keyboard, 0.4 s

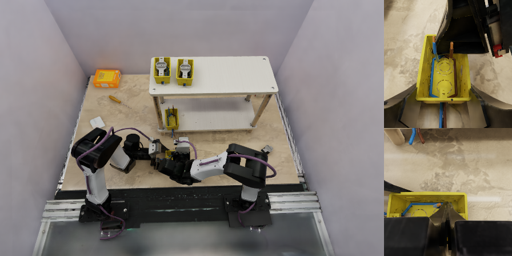R -23 936 397, -4 47 88, 100 0 4, 0. L -80 953 385, 98 19 5, 6 -2 -100, 60. Camera 983, 2 87 50, 100 -3 0

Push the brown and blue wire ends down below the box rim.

R> a1 f6 k15 q1 j5 L> x41
